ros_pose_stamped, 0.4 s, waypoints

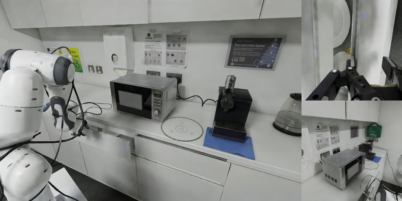R 381 417 -76, 56 7 -83, -78 -30 -55, 49. Camera 38 -539 580, 67 61 -42, 67 -74 -1
pose: {position: {x: 0.3812, y: 0.4172, z: -0.0756}, orientation: {x: -0.777, y: 0.557, z: -0.213, w: 0.201}}
gripper: {position: 0.0492}

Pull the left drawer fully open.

pose: {position: {x: 0.2981, y: 0.3869, z: -0.0743}, orientation: {x: -0.798, y: 0.565, z: -0.186, w: 0.096}}
gripper: {position: 0.0494}
